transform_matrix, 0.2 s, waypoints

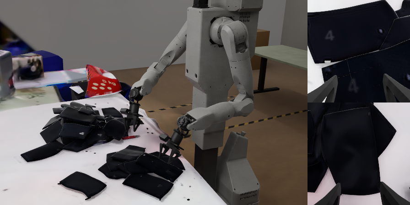R 553 71 131, 33 46 -83, 62 -76 -17, 53. L 468 395 91, 61 23 -76, 36 -93 1, 61. Base. Camera 1032 1757 935, -33 -88 -34, -94 35 0
right matrix: 0.711 0.622 0.328 0.553 0.457 -0.763 0.456 0.071 0.534 -0.175 -0.827 0.131; gripper: 0.053
left matrix: 0.705 0.356 0.614 0.468 0.273 -0.934 0.229 0.395 0.655 0.006 -0.756 0.091; gripper: 0.061
base: 0.000 0.000 0.000

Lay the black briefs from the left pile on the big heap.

right matrix: 0.689 0.659 0.302 0.538 0.499 -0.733 0.462 0.104 0.526 -0.168 -0.834 0.116; gripper: 0.052
left matrix: 0.708 0.371 0.601 0.460 0.294 -0.929 0.227 0.397 0.642 0.016 -0.767 0.085; gripper: 0.052
